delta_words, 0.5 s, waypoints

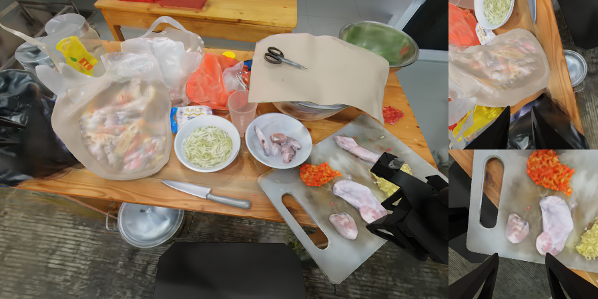R 274 357 71, -14 97 18, 72 -2 69, 54. L -326 253 175, 41 85 34, -37 49 -79, 24. Base. Camera 467, 0 87 50, 100 0 0

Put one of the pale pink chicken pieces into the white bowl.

R left 3 down 14 near 5 tipnear 1 open 1 L right 1 down 1 near 2 tipaway 0 open 1 B500500499
